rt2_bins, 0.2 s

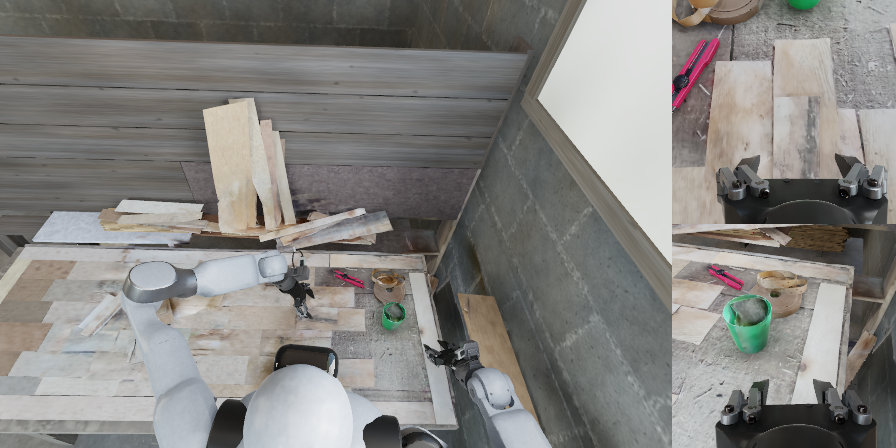R 372 -358 109, 66 24 -71, 33 -94 0, 51. L 492 58 53, 2 -42 -91, -100 -6 0, 84. Camera -107 -40 1199, 67 3 -74, 8 -100 3

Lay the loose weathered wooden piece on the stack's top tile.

0 128 128 128 128 128 128 108 129 123 113 128 128 128 20
